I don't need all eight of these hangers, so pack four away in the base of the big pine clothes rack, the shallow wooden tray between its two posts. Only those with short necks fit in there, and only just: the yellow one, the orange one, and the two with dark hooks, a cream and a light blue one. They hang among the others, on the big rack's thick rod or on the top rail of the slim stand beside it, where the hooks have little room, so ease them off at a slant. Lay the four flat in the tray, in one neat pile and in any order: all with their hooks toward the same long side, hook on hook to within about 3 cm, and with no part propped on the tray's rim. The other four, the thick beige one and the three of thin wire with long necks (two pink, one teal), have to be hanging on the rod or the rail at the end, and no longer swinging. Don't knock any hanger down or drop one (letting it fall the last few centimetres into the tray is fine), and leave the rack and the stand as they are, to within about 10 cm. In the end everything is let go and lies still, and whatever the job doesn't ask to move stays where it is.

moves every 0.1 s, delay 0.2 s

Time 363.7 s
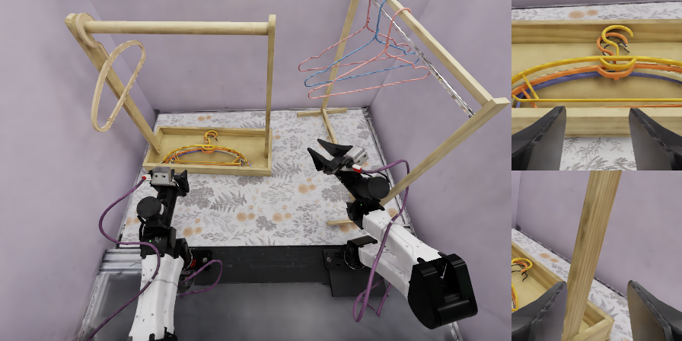C559 R541635353436460565576477560039 L429659348506496600600500494041

hold
hold
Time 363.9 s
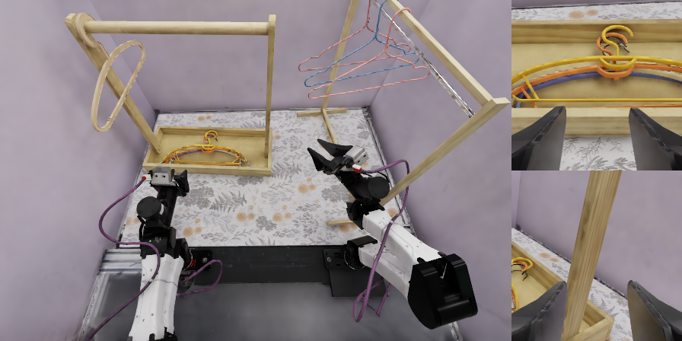C559 R541635353436460566576477560039 L429659348506496600600500494041

done
